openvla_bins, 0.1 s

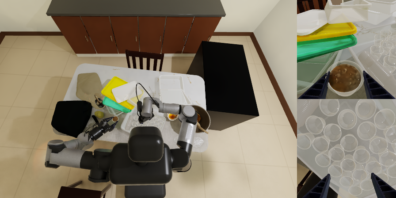R -22 188 1139, -10 45 89, 87 -40 30, 64. L -291 178 1178, 66 -52 54, 72 64 -27, 52. Camera 1271, 2 -41 -91

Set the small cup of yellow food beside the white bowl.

128 128 128 128 128 128 159 140 128 128 128 130 132 123
